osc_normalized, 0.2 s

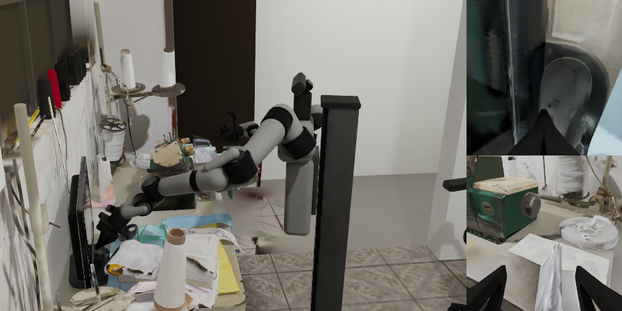R 419 -513 112, 73 68 -7, 69 -73 2, 61. L 625 402 48, 60 22 -77, -69 -33 -64, 0. Base. Camera 20 1675 834, 14 -93 -34, -99 -15 0

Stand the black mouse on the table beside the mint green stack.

[-0.086, 0.009, 0.148, -0.011, 0.014, -0.001, -0.37, 0.006, 0.002, -0.005, 0.001, -0.007, 0.001, 1.00, 0.000, 0.000, 0.000]
